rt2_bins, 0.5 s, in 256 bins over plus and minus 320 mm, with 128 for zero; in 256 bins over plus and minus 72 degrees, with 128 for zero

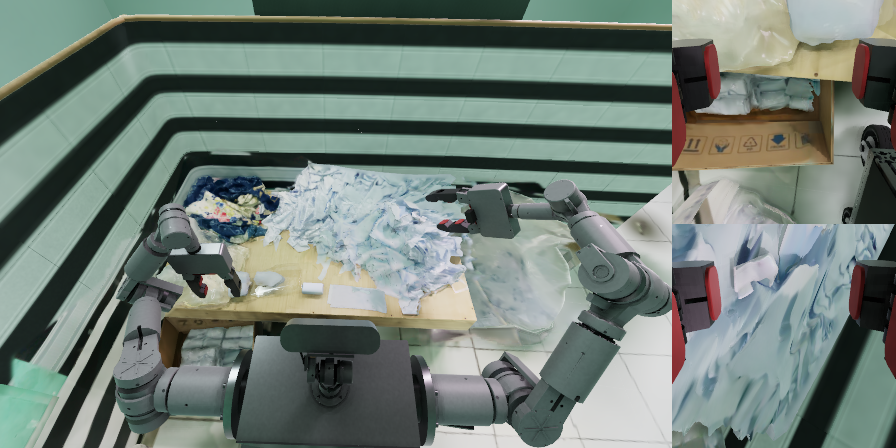R 659 -389 614, 57 50 -65, 48 44 76, 106. L 380 437 434, -1 1 -100, 2 -100 -1, 106. Camera -113 -12 1471, 63 1 -78, 3 -100 1

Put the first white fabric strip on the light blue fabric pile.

0 93 191 108 86 133 199 1 128 128 128 128 128 128 0
